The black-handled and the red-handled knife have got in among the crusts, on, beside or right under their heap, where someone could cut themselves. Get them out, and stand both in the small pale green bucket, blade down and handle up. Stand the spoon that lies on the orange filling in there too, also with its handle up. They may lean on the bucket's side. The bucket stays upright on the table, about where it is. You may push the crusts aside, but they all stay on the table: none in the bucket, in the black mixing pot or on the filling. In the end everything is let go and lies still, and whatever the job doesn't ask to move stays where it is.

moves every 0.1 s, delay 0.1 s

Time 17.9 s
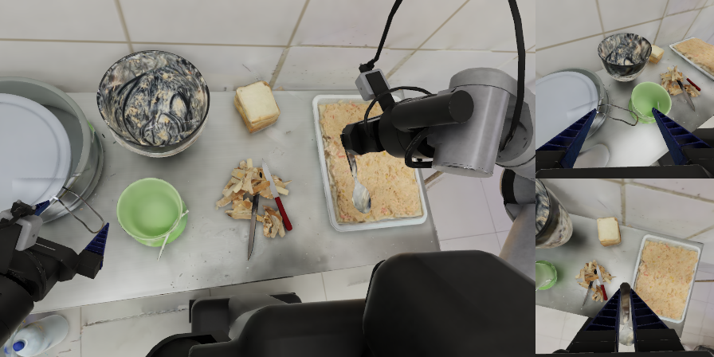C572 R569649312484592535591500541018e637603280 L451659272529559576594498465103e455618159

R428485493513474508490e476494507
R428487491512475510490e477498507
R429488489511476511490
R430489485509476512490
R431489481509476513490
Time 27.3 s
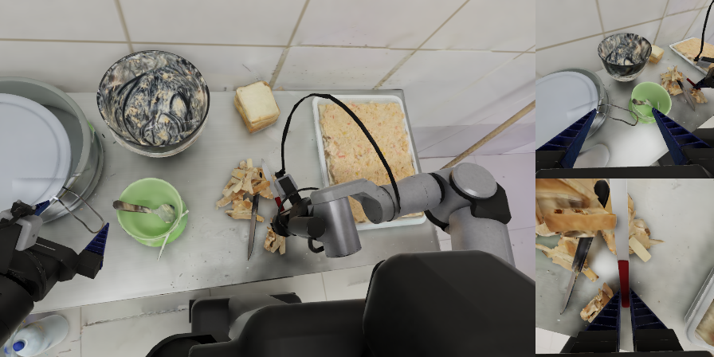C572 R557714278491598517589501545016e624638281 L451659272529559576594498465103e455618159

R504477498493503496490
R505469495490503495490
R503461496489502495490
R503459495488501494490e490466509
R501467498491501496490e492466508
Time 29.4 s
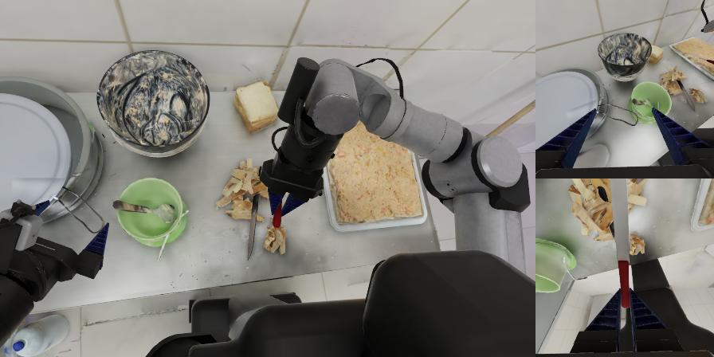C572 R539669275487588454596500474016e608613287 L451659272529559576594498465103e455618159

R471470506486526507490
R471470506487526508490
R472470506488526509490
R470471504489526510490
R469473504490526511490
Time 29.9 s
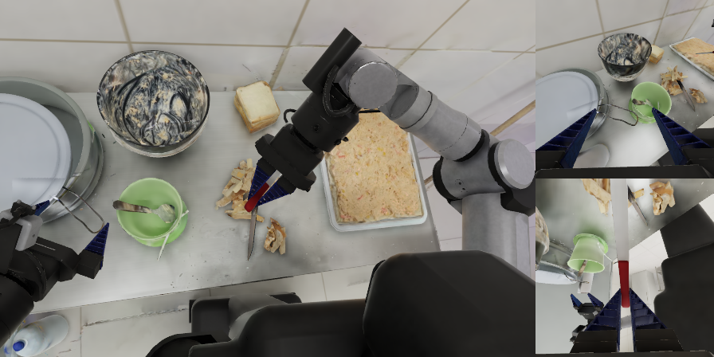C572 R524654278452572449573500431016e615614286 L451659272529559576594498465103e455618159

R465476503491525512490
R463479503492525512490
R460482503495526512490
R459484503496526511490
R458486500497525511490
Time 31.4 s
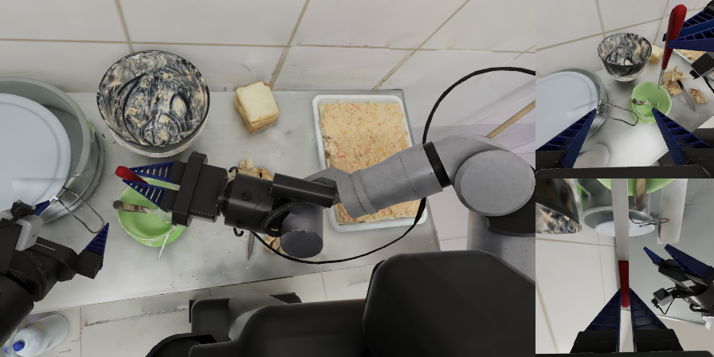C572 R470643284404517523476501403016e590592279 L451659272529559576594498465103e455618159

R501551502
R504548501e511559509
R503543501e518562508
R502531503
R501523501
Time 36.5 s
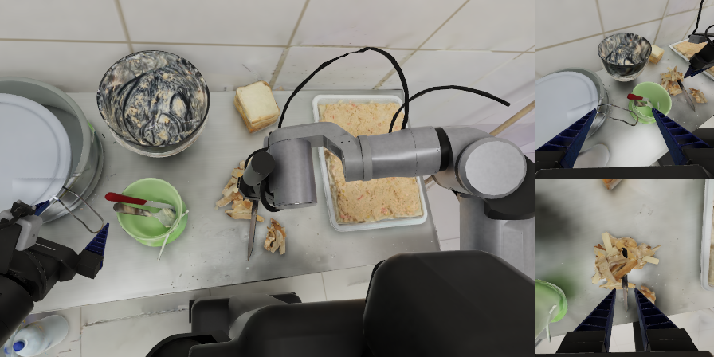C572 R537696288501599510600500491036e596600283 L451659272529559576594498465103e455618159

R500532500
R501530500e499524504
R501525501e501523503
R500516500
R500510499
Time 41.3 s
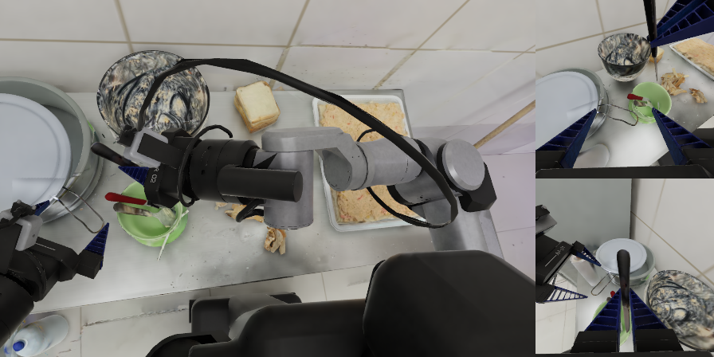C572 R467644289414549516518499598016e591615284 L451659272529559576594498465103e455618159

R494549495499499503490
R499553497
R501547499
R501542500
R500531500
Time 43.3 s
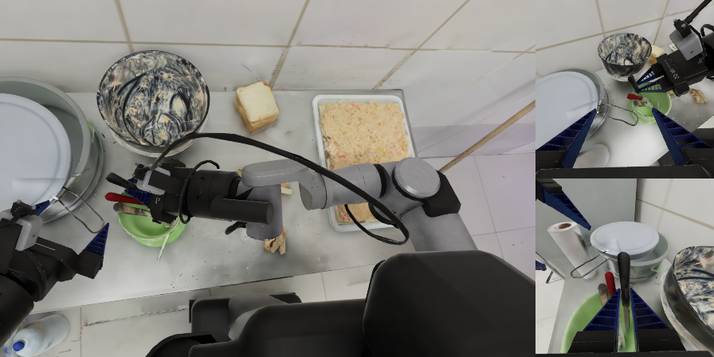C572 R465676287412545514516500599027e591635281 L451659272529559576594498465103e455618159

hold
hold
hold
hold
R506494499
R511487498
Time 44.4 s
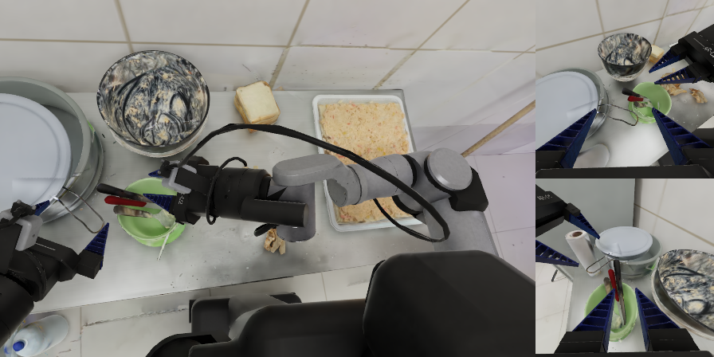C572 R477663286412546515517500599038e602629285 L451659272529559576594498465103e455618159

R516478496
R508489497
R502495499
hold
hold
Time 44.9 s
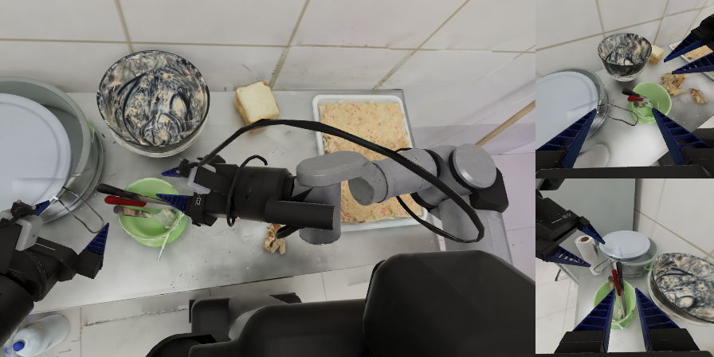C572 R483656285412545514516500599038e608624286 L451659272529559576594498465103e455618159

hold
hold
hold
hold
hold
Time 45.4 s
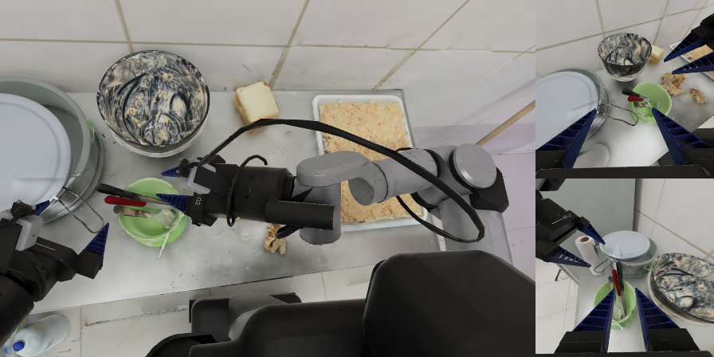C572 R483656285412545514516500599038e608624286 L451659272529559576594498465103e455618159

hold
hold
hold
hold
hold
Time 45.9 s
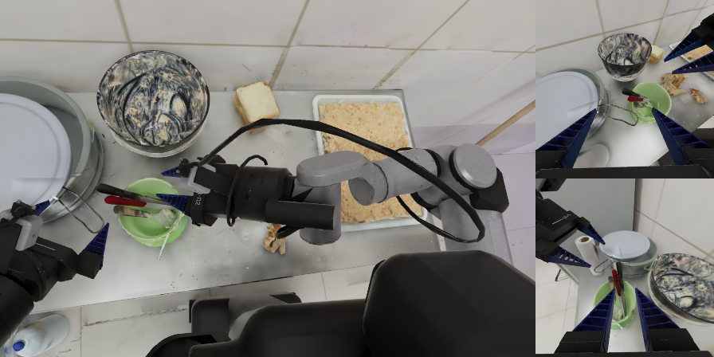C572 R483656285412545514516500599038e608624286 L451659272529559576594498465103e455618159

done
